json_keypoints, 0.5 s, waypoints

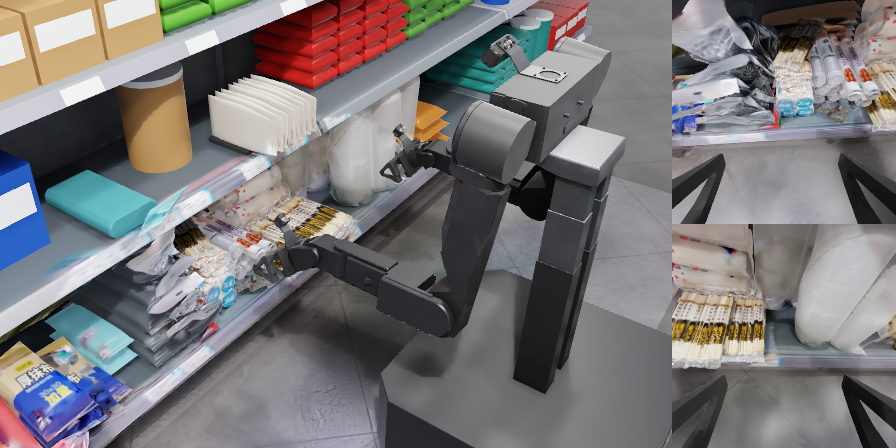R 614 -289 289, 84 -11 -53, -4 -99 15, 99. L 606 265 275, 84 6 -54, -1 -99 -13, 100. Base. Camera -329 1280 1325, 49 -67 -56, -81 -59 0
{"right": {"points": [513.4, -275.9, 352.6, 616.4, -230.3, 279.9, 612.0, -348.3, 297.8]}, "left": {"points": [504.9, 257.2, 340.0, 605.3, 205.6, 267.8, 605.9, 324.2, 282.7]}, "base": [0.0, 0.0, 0.000]}

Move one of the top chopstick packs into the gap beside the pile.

{"right": {"points": [513.4, -275.9, 352.6, 616.4, -230.5, 279.9, 612.0, -348.2, 297.8]}, "left": {"points": [504.9, 257.2, 340.0, 605.3, 205.7, 267.8, 605.9, 324.1, 282.7]}, "base": [25.0, -1.3, 0.002]}
